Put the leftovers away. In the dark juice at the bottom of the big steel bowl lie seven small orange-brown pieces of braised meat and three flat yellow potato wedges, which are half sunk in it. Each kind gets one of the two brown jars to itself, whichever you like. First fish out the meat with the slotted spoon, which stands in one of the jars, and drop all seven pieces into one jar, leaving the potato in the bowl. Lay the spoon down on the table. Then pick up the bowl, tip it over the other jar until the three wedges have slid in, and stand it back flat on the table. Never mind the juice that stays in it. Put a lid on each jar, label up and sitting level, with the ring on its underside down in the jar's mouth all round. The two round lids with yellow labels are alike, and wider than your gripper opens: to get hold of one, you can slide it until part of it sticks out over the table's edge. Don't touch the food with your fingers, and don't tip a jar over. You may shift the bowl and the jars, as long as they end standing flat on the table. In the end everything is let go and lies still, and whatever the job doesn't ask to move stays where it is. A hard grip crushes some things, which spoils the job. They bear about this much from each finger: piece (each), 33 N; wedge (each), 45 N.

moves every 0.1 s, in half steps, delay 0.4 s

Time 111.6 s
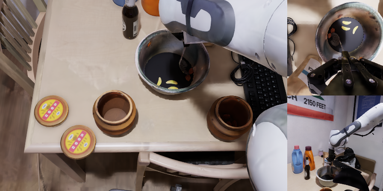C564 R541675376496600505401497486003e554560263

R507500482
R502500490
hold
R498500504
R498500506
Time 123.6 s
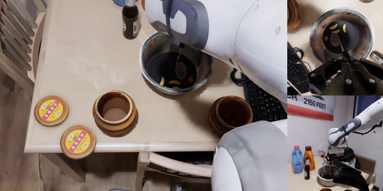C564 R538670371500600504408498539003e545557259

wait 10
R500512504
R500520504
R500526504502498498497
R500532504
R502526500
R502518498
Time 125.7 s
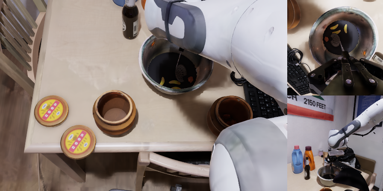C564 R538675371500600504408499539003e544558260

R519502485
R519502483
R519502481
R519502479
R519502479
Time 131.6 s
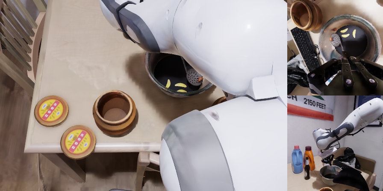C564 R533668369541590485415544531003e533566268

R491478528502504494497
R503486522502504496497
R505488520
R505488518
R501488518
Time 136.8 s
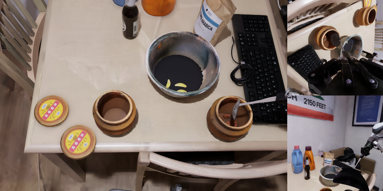C564 R588650318446580525425440530003e578556197

R461412532493502472497
R473428523491502476497
R489452513493504486497
R508476504498504496497
R518488499
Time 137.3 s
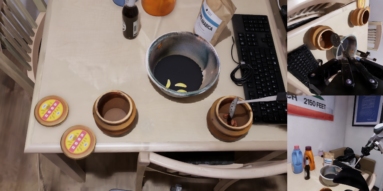C564 R585645320446580525424441527003e579557195

R518490499
R514488499
R510490502
R506490502
R504494502
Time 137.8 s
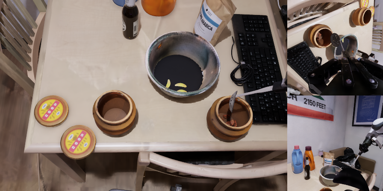C564 R582640322452584524420447528003e576556195

hold
hold
hold
R496500502
R496500502
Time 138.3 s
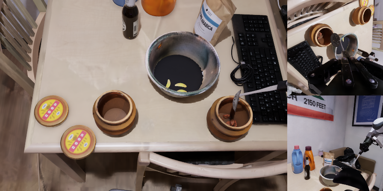C564 R584639322452584524421446529003e576556195

R496500502
hold
hold
hold
hold
R451492526497494484497
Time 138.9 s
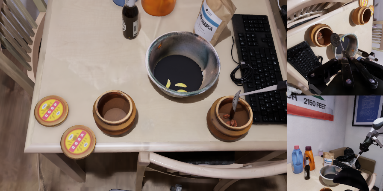C564 R584639322452584524421446529003e576556195

R400484551495486468497
R353478575492482454497
R332482588492478446497
R332496592489478442497
R340508593487478443497
R346518595487480443497
R344524597487478443497
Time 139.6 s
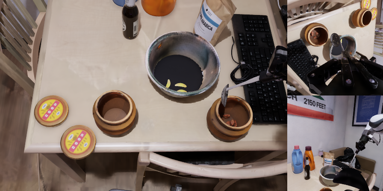C564 R565633328464591518411460523003e573554199

R342532595485478441497
R340536591483476441497
R338542589485474443497
R336548588487472445497
R340558581492468446497
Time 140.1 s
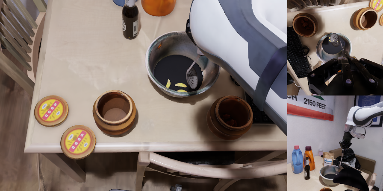C564 R534631342496599512401495510003e560549217

R341564575496466448497
R345570567500460450497
R349576559502456452497
R356580555504452454497
R362584550506450456497
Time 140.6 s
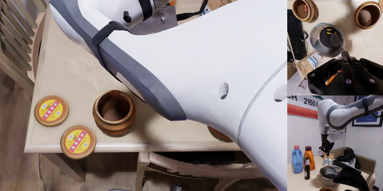C564 R503634354528595513405530492003e541551239

R372588548506450456497
R378592546506450456497
R390598545506450456497
R398604547506448458497
R414616552506448460497
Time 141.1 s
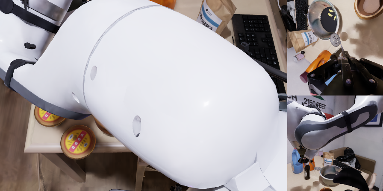C564 R476642363547581534424557470003e523560252

R427626557508446464497
R447638564509444468497
R461648568511444471497
R479656569511448475497
R491662564511450477497
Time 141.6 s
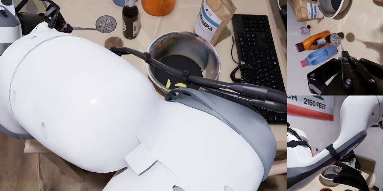C564 R457653371551562560452578460003e510570258

R497662558507458482497
R498660554503464484497
R498652546499474488497
R492644544496482490497
R490634537494488494497
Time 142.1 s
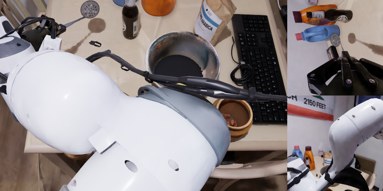C564 R450669385538545581476589461003e503579264

R489628531492492496497
R495620520490496496497
R501614512490498496497
R506598506490498498497
R510582504488498499497
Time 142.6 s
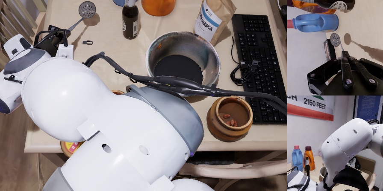C564 R449685394529538588487592464003e499590269

R514570501488498499497
R516564499488498499497
R518564497488498497497
R518566495488498497497
R516560495488500497497
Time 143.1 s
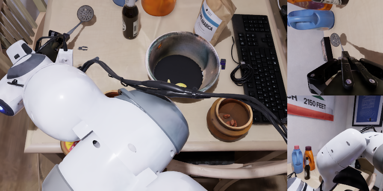C564 R446693396528537588487593465003e496598272

R512542495492500496497
R502520496
R496504496
R494494496
R498496496
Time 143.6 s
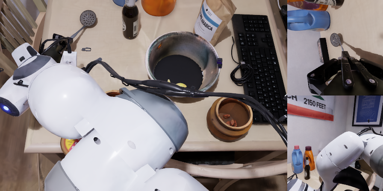C564 R449700396528541587488591461003e496600273

R502496498
R506498498
R506498498
R504498498500502500532
R504498498500502500532
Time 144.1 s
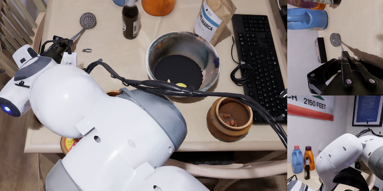C564 R448701396528541587489591460003e496601274

R502496498500500500530
R502496498500500500520
R502496498500500500510
R502496498
R502496498
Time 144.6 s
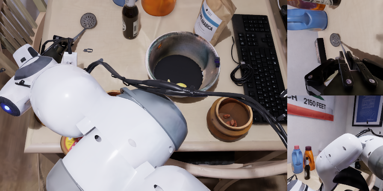C564 R448701396528542586489591460025e496601274

R502496498
R502498498
R504500496
R504500496
R504500496
R504500496
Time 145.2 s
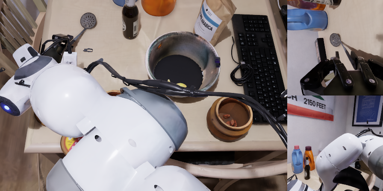C564 R448701396528542586488591460035e496601274

R504500496
R495500476492500502500
R484500457484500507500
R477498439478500509500
R473494429474500509500
R475476427470498511510
R477458427467498514510
R479426427463498516508
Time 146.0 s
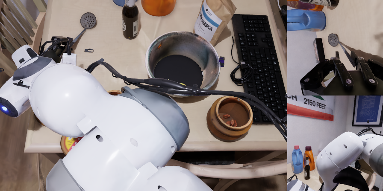C564 R447701392528546584487589455035e498597273

R481400427461498518500
R490420448471498513500
R499450468482498509500
R505488486492498504500
R506516494494498504500
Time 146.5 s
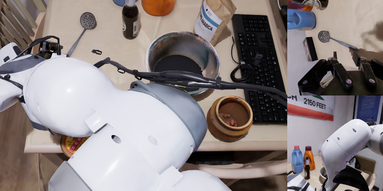C564 R441693378525564573481577439045e502587270

R502524500
R498518504
R498510508
R496504508
R494504506
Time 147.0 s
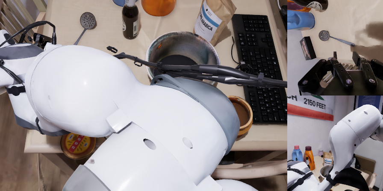C564 R441685373522570568480572433045e508579267

R494502506
R496502506
R496502506
R496502506
R496500506
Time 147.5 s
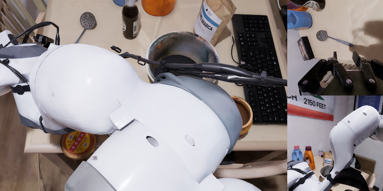C564 R441686373521571567478570432045e508579268

R496500506
R496498504
R496498502
hold
hold
hold
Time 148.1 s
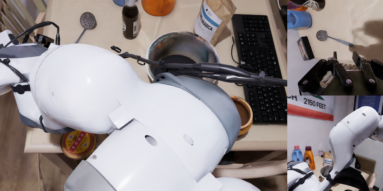C564 R441687374521571567478571433045e508579268

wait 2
R532496497498520500500
R560492493496540502500
R590486490496556504500
R604480489496564506500
R616476487496566506500
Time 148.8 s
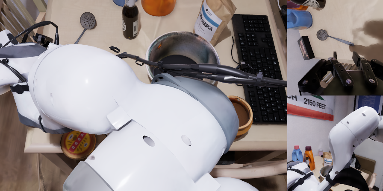C564 R441687374522571567477570433045e507579268

R621472484496568506500
R627468482496568506500
R629468480496568506500
R631468478496568506500
R633468476494568506500
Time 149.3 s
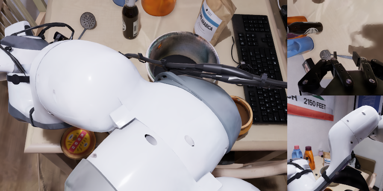C564 R458686373542575552452567443045e509579269

R633470476494566506500
R631472476496564506500
R629476474496560504500
R627480472496558504500
R615500475496546502500
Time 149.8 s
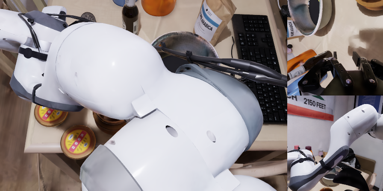C564 R481683372555579528429562466045e514577271

R603516477498536502500
R571514475500522500500
R543510474500512498500
R517502475500506498500
R505496478
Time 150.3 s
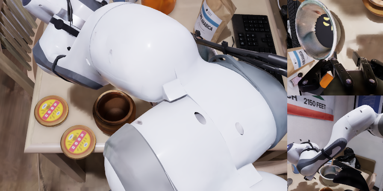C564 R503683371558581507419558488045e520575273

R505494480
R507494482
R507494482
R505492486
R504492490
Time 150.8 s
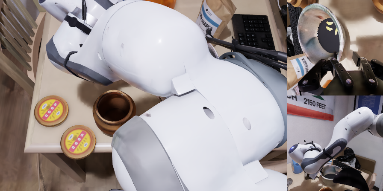C564 R507685370558581504419559491045e521575274

R504492494
R504496498
R504498500
R504502502
R502502504
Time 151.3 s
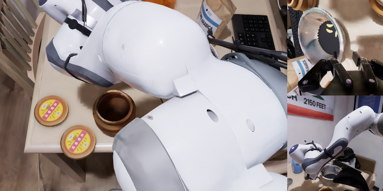C564 R508685368559581504419559492045e522574273

R502502504
R500500504
R500500504
R498500504
R498502504
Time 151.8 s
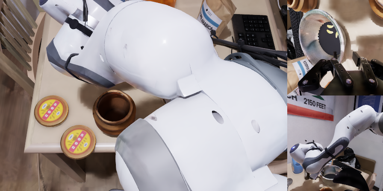C564 R508684367558581503419558493045e522573273

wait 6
R514524503
R530548505
R540562506500500500495
R544570508502500502495
R540566506
R536556506
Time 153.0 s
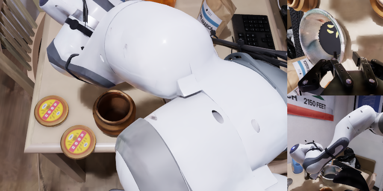C564 R509686368559580503420559492045e523574274

R524536505502498504490
R512518503502498504490
R504506504504498504492
hold
hold
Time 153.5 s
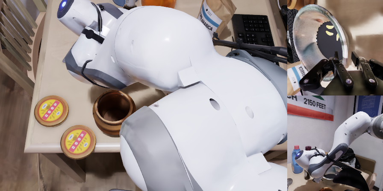C564 R517697368560580502420560492038e524577277

hold
R504500498
R504498496
R502494496
R500492496
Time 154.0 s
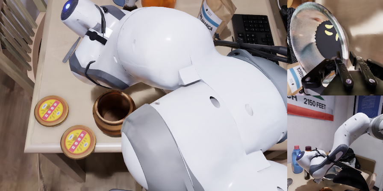C564 R517698369559581503419559493030e524577277

R500492496
R500494498
R502498498498500500470
R502502500498500500470
R500504500498500500473
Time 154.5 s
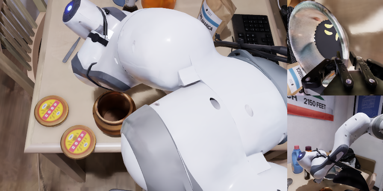C564 R517698369558581504419559493030e524577277

R500504500498500500484
R500504500498500500487
R500504500498500500487
R500504500498500500487
hold
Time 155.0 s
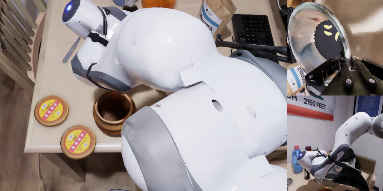C564 R517697369558581505419559493013e524576276

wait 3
R500500500
R500496500
R500488500
R500478500
R500464500
R500448500
R500430500
R498418500
R498428498
R498446498
R498464496
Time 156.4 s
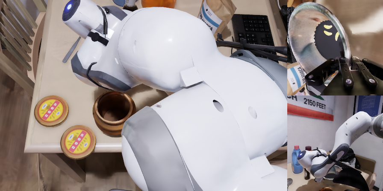C564 R517696369558581505419558492013e524576276

R498476494
R498480494
R498480494
R496480496
R496482498
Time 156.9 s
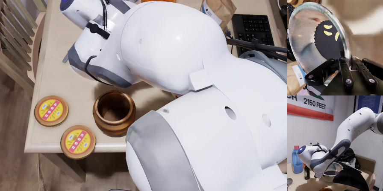C564 R518689369558581505419558493013e525573274

R498488500
R500494502
hold
R502504502
R500504502
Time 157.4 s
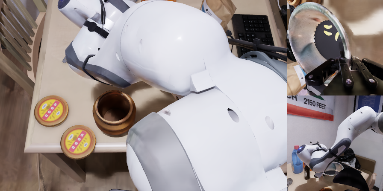C564 R517686368558581504419559492013e526572273

R498504502
R498504502
R498504502
R500504502
R500504502
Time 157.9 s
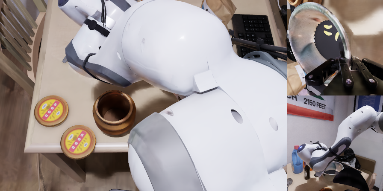C564 R517686369558581504419558492013e526571272

R475492483498498510490
R448480466497496522490
R424446449495494530490
R413414438496492534490
R415386430498490534490
R420372424495490532490
R426374417495490532490
R428382415493492532490
R428394413493492532490
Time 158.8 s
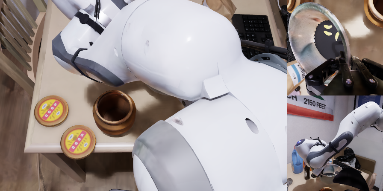C564 R503679362544590501411544488013e528567267

R428404413492492534490
R428412415494490534490
R430416419494492536490
R434424421494492536490
R438432423496494536490
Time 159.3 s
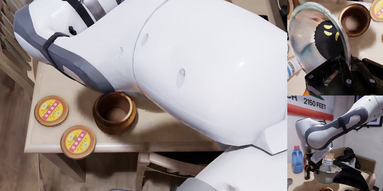C564 R484657349523597498404523481013e533557254

R443444427496494536490
R445456428498494536490
R447466434498496536490
R447472438500496538490
R451480444502498538490
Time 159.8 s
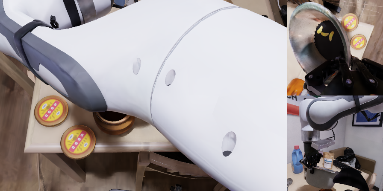C564 R469643336502600493403500475013e536552244

R456484446502500540490
R470488455500502540490
R484490463500502540490
R511486481498504542490
R534482498498506542490
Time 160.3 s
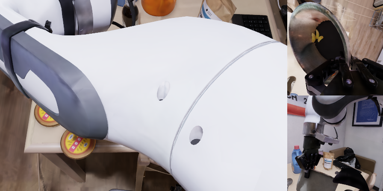C564 R454636322476596486409473470013e540550235

R541486510499508530490
R537492512503510518490
R524496507504508508490
R514498501504508504490
R512498503504508502490
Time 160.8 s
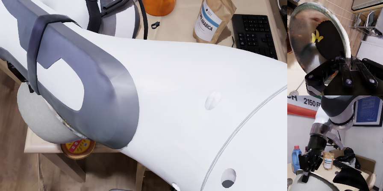C564 R452633317453586480419449470013e543548230

R510498506504508502490
R510500506504508502490
R508500506502506502490
R506500502
hold
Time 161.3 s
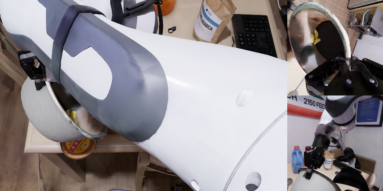C564 R454633317451585481420447470013e545548228

hold
R494500500
R496500502
hold
hold
